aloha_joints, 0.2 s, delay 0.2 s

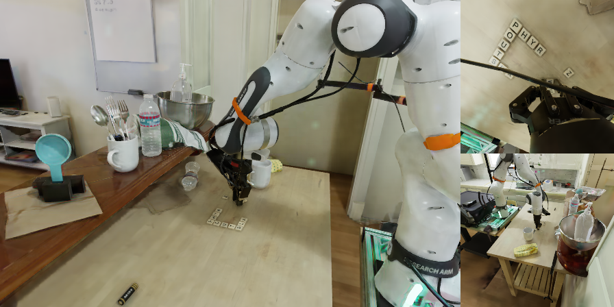R joints 27 24 -41 -133 32 149 95, 498 -146 15, 1 0 -100, 71 -70 1, 31. Camera 209 639 517, 36 -86 -37, -92 -40 4
[0.463, 0.419, -0.708, -2.316, 0.559, 2.592, 1.651, 0.35]

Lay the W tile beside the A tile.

[0.452, 0.428, -0.700, -2.306, 0.561, 2.590, 1.646, 0.35]
